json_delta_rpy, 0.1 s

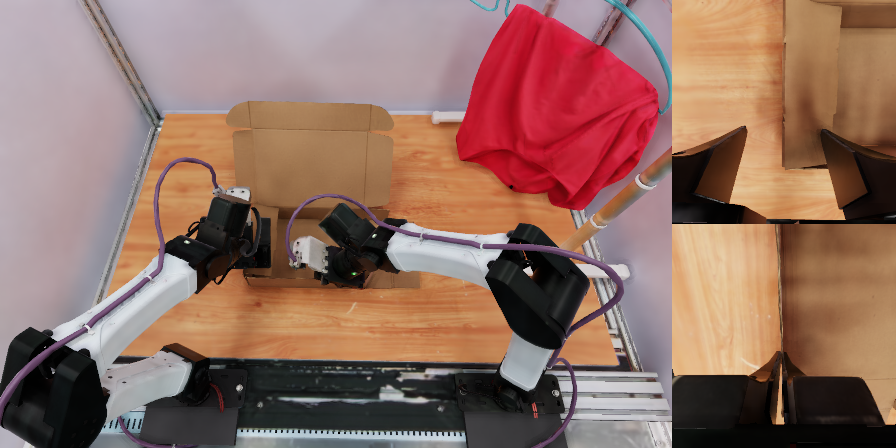R 213 26 40, 4 50 -87, 100 -1 4, 2. L 261 228 83, 61 0 -79, 0 -100 -1, 85. Camera -117 12 855, 51 2 -86, 2 -100 -2

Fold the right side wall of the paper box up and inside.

{"right": {"position": {"x": 1.1, "y": 1.6, "z": 1.0}, "rotation": {"roll": 0.7, "pitch": -0.8, "yaw": 0.3}, "grip": 0.00}, "left": {"position": {"x": -0.1, "y": -0.3, "z": -3.4}, "rotation": {"roll": 0.0, "pitch": -0.1, "yaw": 0.0}, "grip": 1.00}}
